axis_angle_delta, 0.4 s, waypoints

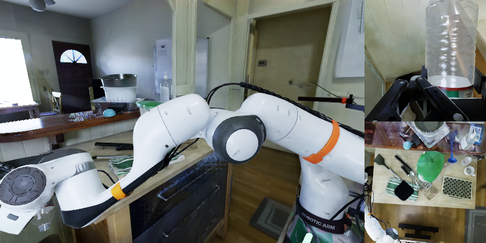R 685 589 6, 81 -11 -58, -14 -99 -1, 60. Camera -3 635 403, 66 -71 -26, -73 -68 0

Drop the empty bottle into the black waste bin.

position: 0.4 1.8 -3.4; rotation: -0.09 -0.94 0.34 7.7; gripper: 2.0
